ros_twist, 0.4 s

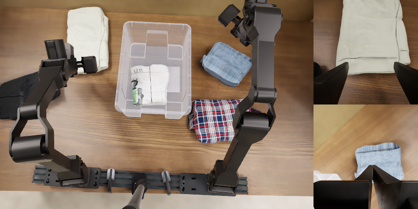R 479 -295 258, 44 -18 -88, -64 -75 -17, 0. L 424 307 106, 61 5 -79, 13 -99 4, 64. Camera -13 -19 930, 32 0 -95, 5 -100 1

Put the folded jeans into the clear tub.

right_twist: {linear: {x: -0.018, y: 0.010, z: -0.044}, angular: {x: 0.02, y: 0.12, z: 0.03}}
right_gripper: {position: 0.000}
left_twist: {linear: {x: 0.000, y: 0.000, z: 0.000}, angular: {x: 0.00, y: 0.00, z: 0.00}}
left_gripper: {position: 0.064}
